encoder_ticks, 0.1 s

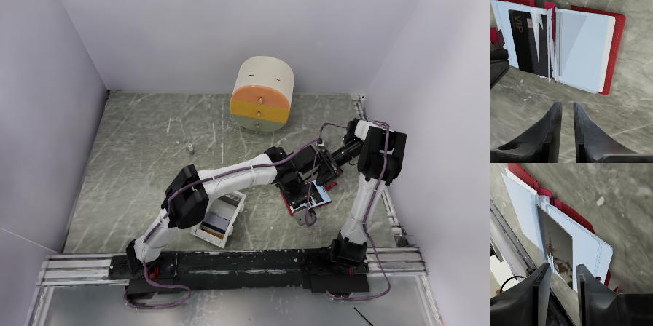R joints -15 133 90 -84 -40 -49, 284 -291 32, -26 75 -61, 20 -57 -79, 23. L joints -66 128 116 -56 15 93, 206 -180 110, -9 -43 -90, -33 86 -38, 9. Camera -175 35 938, 51 -5 -86, -3 -100 4
1874,3559,3076,1088,1589,1495,23,1295,3503,3368,1405,2216,3109,9

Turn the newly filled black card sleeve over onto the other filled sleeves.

1874,3559,3076,1088,1588,1495,24,1283,3620,3483,1438,2196,3111,0
